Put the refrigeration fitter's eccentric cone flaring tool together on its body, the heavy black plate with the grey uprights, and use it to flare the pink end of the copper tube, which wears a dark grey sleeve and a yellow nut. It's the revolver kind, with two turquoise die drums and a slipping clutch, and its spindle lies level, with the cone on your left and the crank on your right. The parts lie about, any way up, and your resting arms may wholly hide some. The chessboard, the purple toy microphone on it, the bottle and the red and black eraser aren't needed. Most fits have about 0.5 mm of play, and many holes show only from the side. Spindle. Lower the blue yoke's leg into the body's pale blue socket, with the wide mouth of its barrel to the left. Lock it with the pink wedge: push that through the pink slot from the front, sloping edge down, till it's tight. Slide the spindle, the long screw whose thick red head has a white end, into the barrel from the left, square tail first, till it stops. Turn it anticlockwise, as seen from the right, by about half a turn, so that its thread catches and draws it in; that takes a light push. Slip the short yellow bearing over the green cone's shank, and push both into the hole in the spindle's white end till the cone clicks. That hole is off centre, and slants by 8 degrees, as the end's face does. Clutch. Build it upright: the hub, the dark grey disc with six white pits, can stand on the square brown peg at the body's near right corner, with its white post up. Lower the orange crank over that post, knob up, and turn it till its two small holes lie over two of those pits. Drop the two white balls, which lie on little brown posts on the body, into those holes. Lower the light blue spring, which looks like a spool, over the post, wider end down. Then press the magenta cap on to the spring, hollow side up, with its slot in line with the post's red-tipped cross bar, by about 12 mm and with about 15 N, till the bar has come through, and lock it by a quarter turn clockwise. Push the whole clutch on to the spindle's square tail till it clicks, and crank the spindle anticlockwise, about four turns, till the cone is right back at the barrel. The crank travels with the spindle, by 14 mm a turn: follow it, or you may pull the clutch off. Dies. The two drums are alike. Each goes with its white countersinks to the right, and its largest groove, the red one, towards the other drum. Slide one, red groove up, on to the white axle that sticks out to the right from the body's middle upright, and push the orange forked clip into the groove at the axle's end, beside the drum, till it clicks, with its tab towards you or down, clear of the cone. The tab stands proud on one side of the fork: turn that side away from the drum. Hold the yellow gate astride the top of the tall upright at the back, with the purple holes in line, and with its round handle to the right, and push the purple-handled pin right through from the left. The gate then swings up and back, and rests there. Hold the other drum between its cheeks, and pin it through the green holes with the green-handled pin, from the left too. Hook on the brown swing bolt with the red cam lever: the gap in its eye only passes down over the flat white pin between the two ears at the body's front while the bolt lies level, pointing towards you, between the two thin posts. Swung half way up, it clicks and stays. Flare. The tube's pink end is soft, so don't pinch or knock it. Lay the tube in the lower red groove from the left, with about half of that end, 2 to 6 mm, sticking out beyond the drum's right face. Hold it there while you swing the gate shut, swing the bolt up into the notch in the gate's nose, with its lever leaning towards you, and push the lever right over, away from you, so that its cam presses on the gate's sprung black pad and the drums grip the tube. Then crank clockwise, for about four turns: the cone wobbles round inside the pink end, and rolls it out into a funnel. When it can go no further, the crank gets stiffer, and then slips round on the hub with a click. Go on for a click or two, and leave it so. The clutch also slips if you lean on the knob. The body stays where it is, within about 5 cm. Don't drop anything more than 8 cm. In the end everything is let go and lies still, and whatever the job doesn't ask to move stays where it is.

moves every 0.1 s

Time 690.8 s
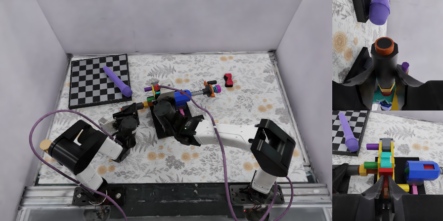C559 R489690376476524594597498525006 L457717384481525595494403524030

R494508522495499501500
R494509520495499502500
R494510520494500502500
R494511520494500502500
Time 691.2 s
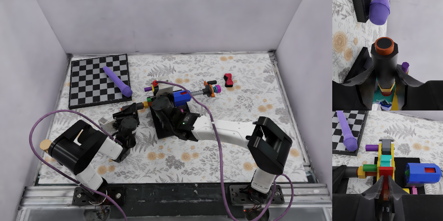C559 R488691379476528593597497526006 L457717384481525595494403524030

R495511518494500502500
R496510514496500502500
R497509511497500502500
R498509509497500502500
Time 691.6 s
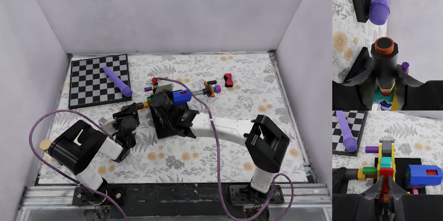C559 R487691381476530593597497526006 L457717384481525595494403524030

R498509509497500502500
R498508509497500502500
R498508507
R499505504
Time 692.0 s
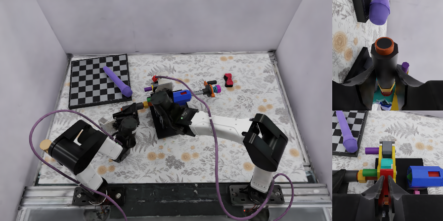C559 R487692383476531592597500526006 L457717384481525595494403524030

R500504502
R500505501
R501505501
R501505501
R501505501
R501505501
R501505501
R501504501
R501505501
R501504501
R502507501
R502510502499500498500
R503513502498500497500
R503515502498500497500
R503515502498500497500
R503515502498500497500
R503515502498500497500
R503515502498500497500
R503515502498500497500
R503515502498500497500
R503515502498500497500
R503515502498500497500
R503515502498500497500
R503515502498500497500
R503515502498500497500
R503515502498500497500
R503515502498500497500
R501509499499500498500
R500504496499499499500
R501499492
R503494489500499500500
R515489489499500501500
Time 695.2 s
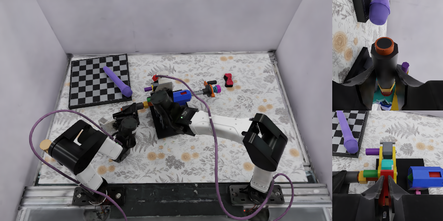C559 R487692383476531592597501525006 L457717384481525595494403524030

R526484490498500501500
R544480501493501503509
R558474513490503506509
R565471522487504510514
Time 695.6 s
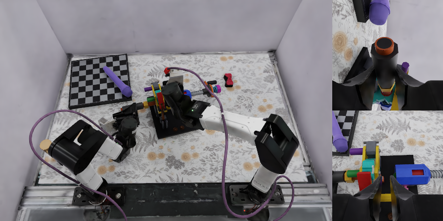C559 R500690387479538590598505521015 L457717384481525595494403524030

R565473522485504512508
R559476520483503514513
R554476519482502516508
R552480519480504519513
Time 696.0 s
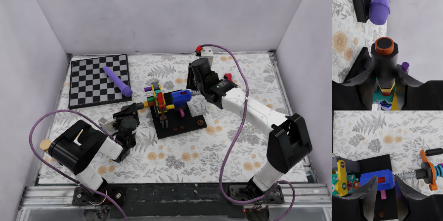C559 R523687399483552584598519507029 L457717384481525595494403524030

R551485519478505521508
R547497519476507524512
R543512518472508525507
R536523513471509526509
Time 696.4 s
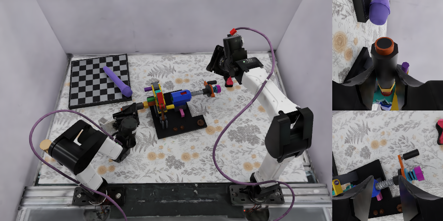C559 R545687411482566573591540486042 L457717384481525595494403524030

R530524511472510528505
R522524508474512529500
R517523508476513530500
R512525508478515530500
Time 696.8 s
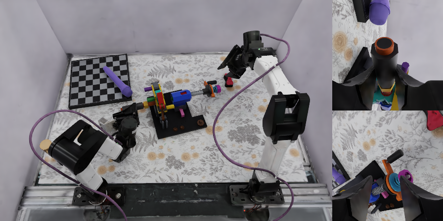C559 R558699417474579556572554457045 L457717384481525595494403524030

R509527508479516531500
R505530508481517531500
R503531510482518532500
R497530509485517530500
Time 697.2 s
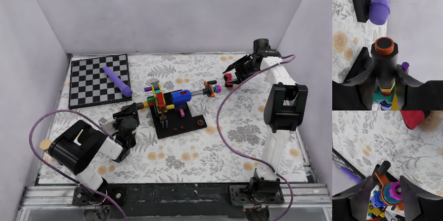C559 R565714420462582543544557430045 L457717384481525595494403524030

R492530510488516528500
R478521507493511521500
R466515503497506515500
R467503501501501509500
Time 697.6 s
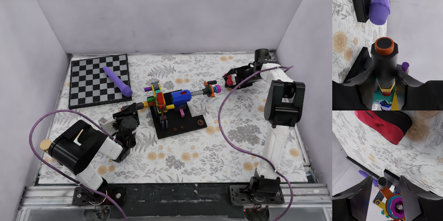C559 R565724422454579541522554419045 L457717384481525595494403524030

R474494501504499505500
R478490501504497503500
R482491499504496501500
R483492497503496501500
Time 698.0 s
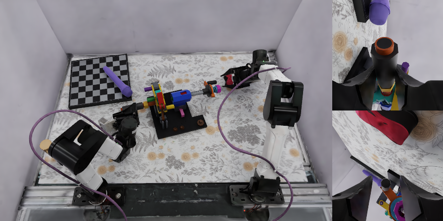C559 R563725423452577542518556419045 L457717384481525595494403524030

R483492496503496501500
R485493496503496501500
R489492496502497500500
R496489500503498500500
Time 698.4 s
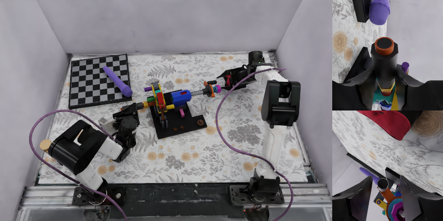C559 R558726422450577540520555419045 L457717384481525595494403524030

R501488502503499499500
R502488502503500499500
R502489502
R502492501
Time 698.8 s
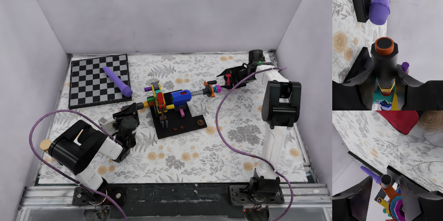C559 R558723422450576542520557421045 L457717384481525595494403524030

R502497501
R502502500
R502504500
R502504500
R501504500
R501504500
R501504500
R501504500
R501503500
R501503500
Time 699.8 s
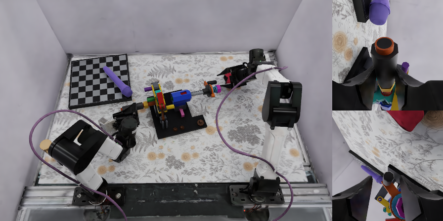C559 R558722422450575543520558421045 L457717384481525595494403524030

R494506500499500500496 L500500500500500500526
R488509500 L500500500500500500526
R485510500 L502497491500500500522
R482512500 L504492482
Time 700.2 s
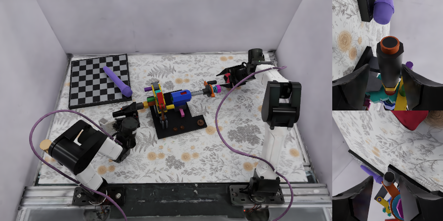C559 R556722422450575543522559422042 L458719382482527595496404527055

R483513499 L505486476
R487514498498502501500 L502480478504497498500
R492513499498503501500 L497481482504495498500
R494512499498503501500 L494484487503494498500
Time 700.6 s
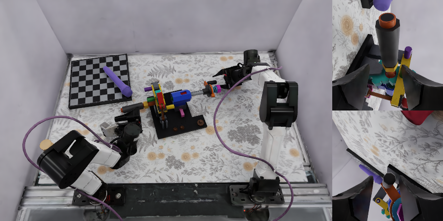C559 R553723422450575543522559423042 L462716375486527595498404527055

R494510499498503501500 L492488489502494498500
R494510499498502500500 L492488493503494498500
R494509498498502500500 L492488495503494498500
R496509499 L493487495503494498500
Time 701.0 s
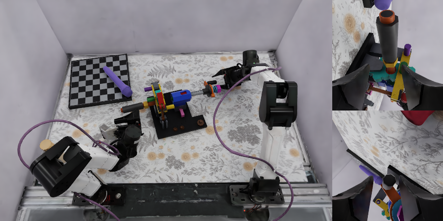C559 R552724422450575543522559423042 L461715372485528595499404528055

R497508499498502501500 L493484495504494497500
R497508498498502501500 L494482495504495496500
R497508498498502501500 L494484498504495496500
R497506499 L493487500504495497500
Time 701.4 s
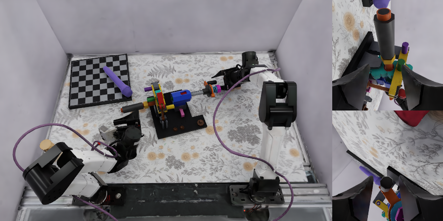C559 R552725422450575543521559422042 L461714370485528595498404528055

R498503500 L494489501504495497500
R500501501 L495489502504495497500
L495488502504495497500
R501502500 L495488503504495497500
